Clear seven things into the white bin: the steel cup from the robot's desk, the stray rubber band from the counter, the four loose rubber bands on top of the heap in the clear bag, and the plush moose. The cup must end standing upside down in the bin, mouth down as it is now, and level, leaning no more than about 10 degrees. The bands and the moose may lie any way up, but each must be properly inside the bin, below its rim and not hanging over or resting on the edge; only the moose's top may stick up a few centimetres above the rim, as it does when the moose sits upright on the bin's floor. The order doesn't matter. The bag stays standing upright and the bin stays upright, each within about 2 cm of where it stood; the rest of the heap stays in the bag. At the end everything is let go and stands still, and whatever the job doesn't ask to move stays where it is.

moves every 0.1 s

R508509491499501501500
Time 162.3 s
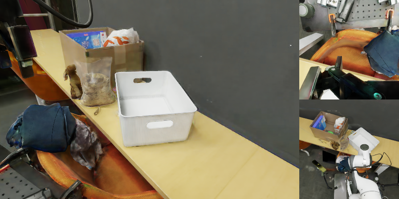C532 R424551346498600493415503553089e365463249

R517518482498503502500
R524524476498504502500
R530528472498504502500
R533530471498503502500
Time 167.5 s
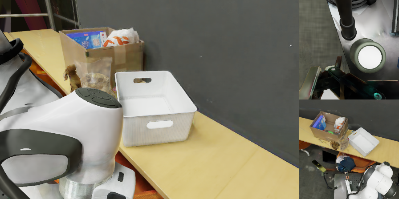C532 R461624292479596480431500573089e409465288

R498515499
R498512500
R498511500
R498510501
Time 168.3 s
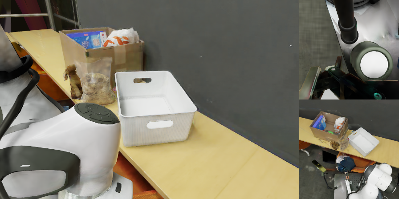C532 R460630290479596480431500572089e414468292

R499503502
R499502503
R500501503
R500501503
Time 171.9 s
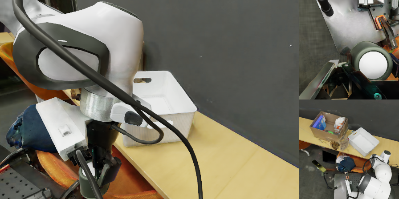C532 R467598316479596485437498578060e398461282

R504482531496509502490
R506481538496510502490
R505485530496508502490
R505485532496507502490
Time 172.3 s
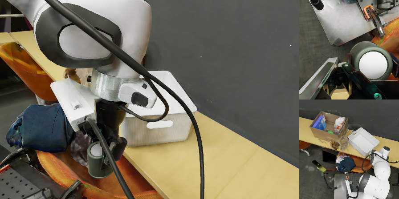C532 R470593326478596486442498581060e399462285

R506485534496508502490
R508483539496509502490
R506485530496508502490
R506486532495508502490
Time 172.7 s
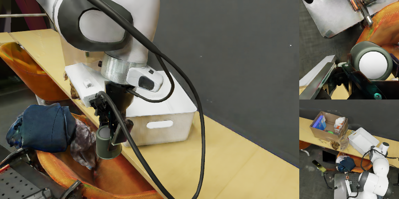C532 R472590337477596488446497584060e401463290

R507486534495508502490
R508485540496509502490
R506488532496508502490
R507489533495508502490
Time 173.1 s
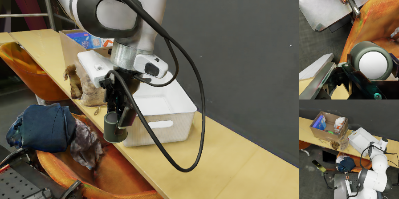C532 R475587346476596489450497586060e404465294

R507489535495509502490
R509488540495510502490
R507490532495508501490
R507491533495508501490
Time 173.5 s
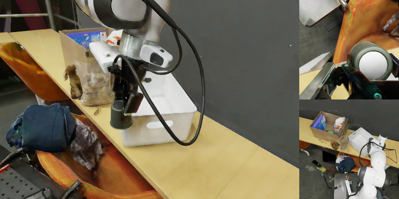C532 R478584358475596491456497590060e408469300

R508492536495509502490
R509492541496510502490
R508493532496508502490
R508495533495508501490
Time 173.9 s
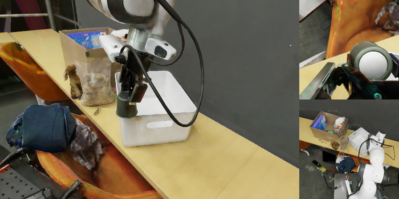C532 R481583369474596493461496592060e411473306

R509495536495509501490
R510495542495510501490
R507495533495508501490
R508496534495508501490
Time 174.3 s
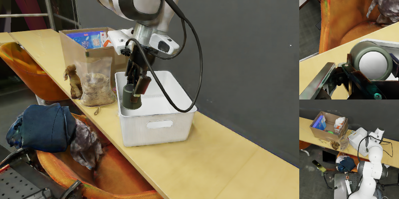C532 R483583379473596494466496594060e415477311

R509497537495509501490
R511497542495510501490
R508497533495508501490
R508505533495508501490
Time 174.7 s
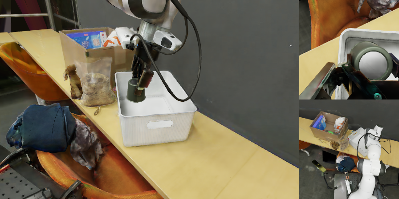C532 R486583390472596496471496596060e419484317

R508511534495509501490
R509516538495510501490
R507527531494508501490
R505537522494505501490
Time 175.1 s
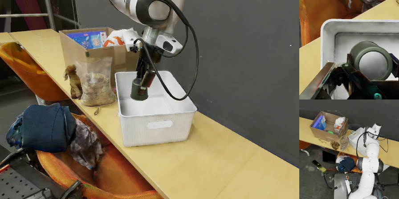C532 R489589401471596498477496597060e423494323

R503543514494504500490
R502531508495504500490
R502531506496504499490
R502532505497504498490
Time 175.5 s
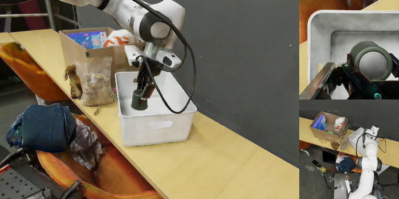C532 R489601403470595495478498597060e426503327

R502538504498503498490
R501530503498503498490
R500534502498503499490
R500535502498503499490
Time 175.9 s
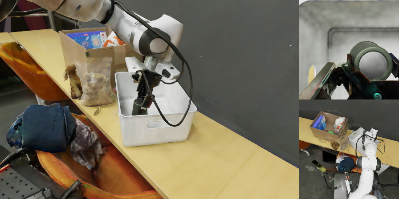C532 R489613404470595495479498598060e428507329

R500537502498502499490
R501530502498502499490
R501526502
R502521503
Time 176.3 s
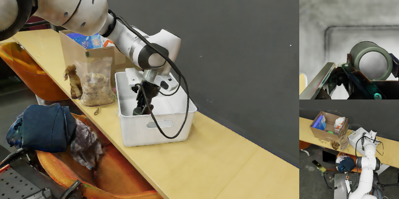C532 R489623403470595495479499598060e429512330

R502518503
R502515503
R502510503
R502508503
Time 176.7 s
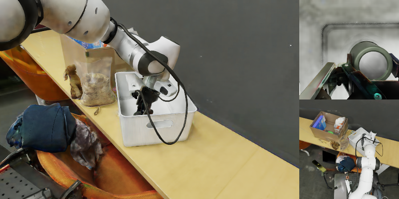C532 R489628403470595495480499598060e430515331

R502506503
R502507502
R501506502
R501507502
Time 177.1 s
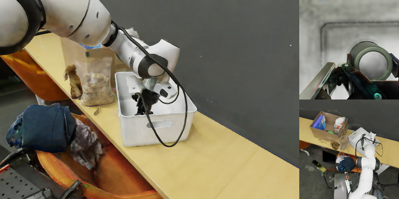C532 R489630403470595495480499598060e430517331

R501507502
R501505503
R501503502
R501500502
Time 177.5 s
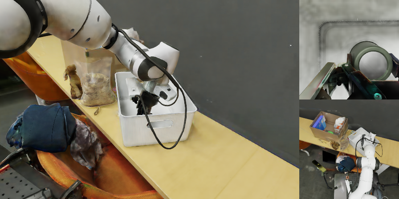C532 R489632403470595495480499598060e430518332

R501499502
R501498502
R501498502
R501499502
hold
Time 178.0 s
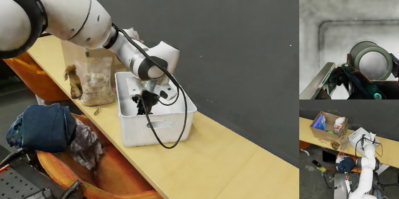C532 R489632404470595495480499598060e430518332

hold
hold
hold
R499499499
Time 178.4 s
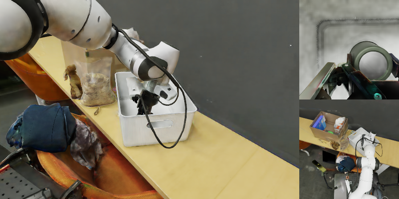C532 R489632404470595495480499598060e430519332

R499499498
R499499498
R500499497
R500499497
R501499496
R501499496
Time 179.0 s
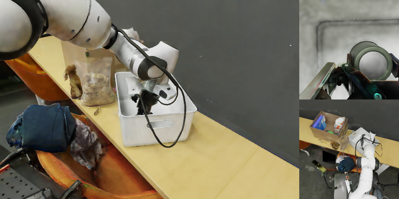C532 R489632405471595495481499598060e430519332

R500499497
R500499498
R500499498
hold
hold
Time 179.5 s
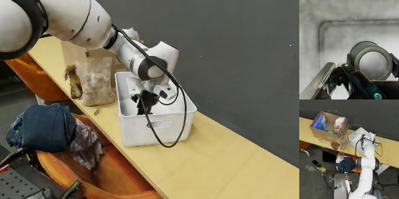C532 R489632404471595494480500598060e430519332

hold
hold
R499499500500500500520
R499499500500500500520
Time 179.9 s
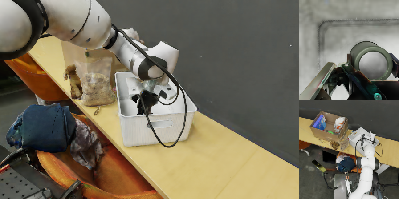C532 R489632404471595494480500598064e430519332

R500499500500500500520
R500499500500500500513
hold
hold
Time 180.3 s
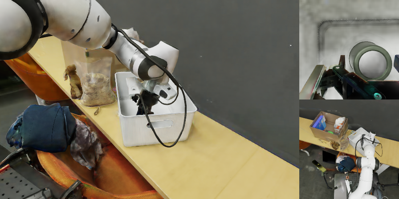C532 R489632404471595494480500598080e430518332

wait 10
R499477500
R500454500
R500433500
R499421499
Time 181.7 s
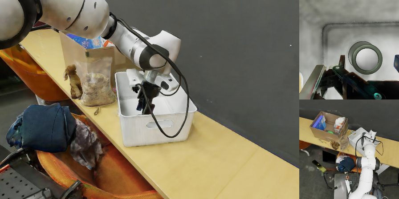C532 R490624405471595494480500598080e429515331

R497418498
R496422497
R486434500501497499500
R478445505502494498500
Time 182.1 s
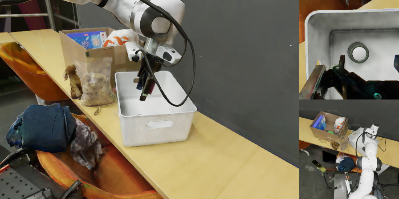C532 R489595406471596495480499598080e426502327

R466466510503487496500
R457481514505481495500
R463495511504483496500
R463502512506482495500
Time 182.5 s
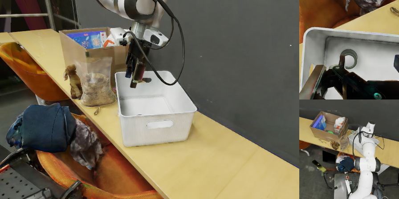C532 R478587410475597493467498594080e419494326

R464506513508481494500
R468506512508481494500
R463504514509480494500
R460502516509479494500
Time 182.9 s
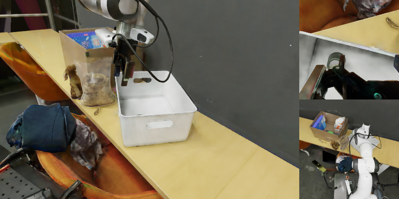C532 R468588414481598494452496588080e413488325

R464502514508481494500
R462501515508480494500
R461502516509479494500
R465502515509480494500
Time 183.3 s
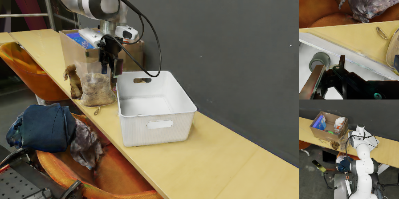C532 R456588419486599497437494578080e407483324

R463502516509480494500
R462501517509479494500
R466501516508481494500
R465505516509478493500
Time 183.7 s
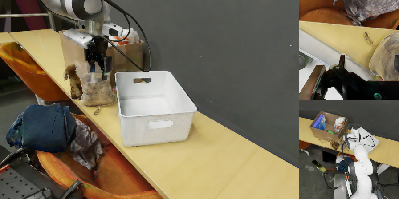C532 R445588424491600500425493565080e403480323

R464509517510476493500
R469521514511473492500
R473529511511472492500
R484539506511473492500
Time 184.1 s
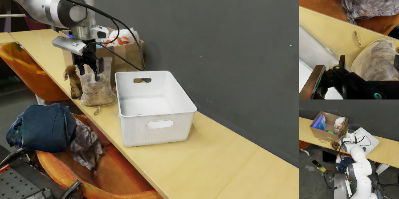C532 R436593428496600506412494548080e400479323

R493545502510474493500
R499539501509479494500
R502542502509479494500
R503542504509479494500
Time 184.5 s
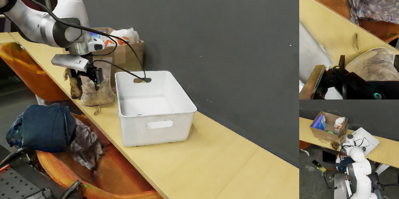C532 R434606427500599512404497526080e400480324

R503540505509481495500
R503537507507486496500
R503532509506490498500
R502527511505492498500
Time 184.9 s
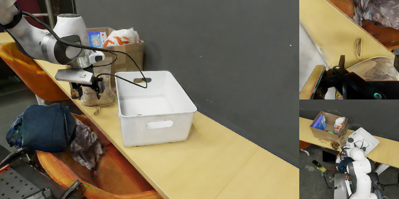C532 R434615426502599516401499515080e402483326

R502519512505494499500
R502516513505495499500
R503514513504496499500
R503513514504497499500
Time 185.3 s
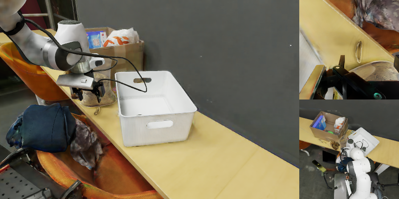C532 R434621426502599516401500513080e403486329

R504513514504497500500
R504513515504497500500
R504514516504497499500
R504513516505497499500
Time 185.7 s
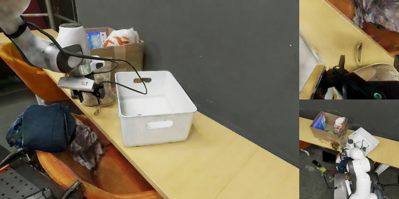C532 R434623427502599516401500513080e404487330

R503510515505497499500
R503508514504497499500
R503505513504497500500
R503504513504497500500
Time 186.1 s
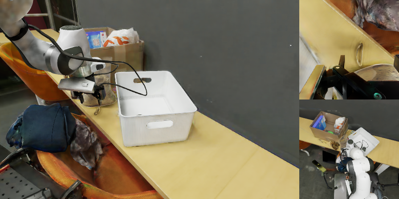C532 R434625427502599516401500513080e404488331

R503503513504497500500
R503504512504497500500
R503504510504498500500
R502504507
